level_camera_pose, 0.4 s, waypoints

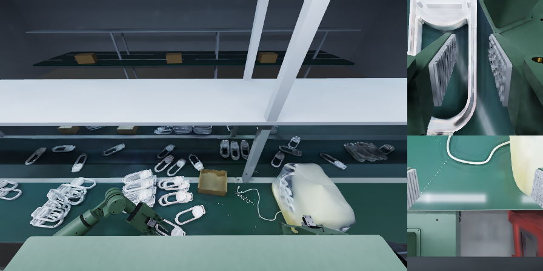R 370 686 170, 0 91 42, 100 0 0, 85. L -212 854 177, 46 86 -20, -40 0 -92, 28. Base. Camera 888, 0 68 73, 100 1 0
R592671292500591542600500500085 L447714294546586480460500408028 B500500500

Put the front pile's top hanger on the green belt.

L447715294546586480460500408030
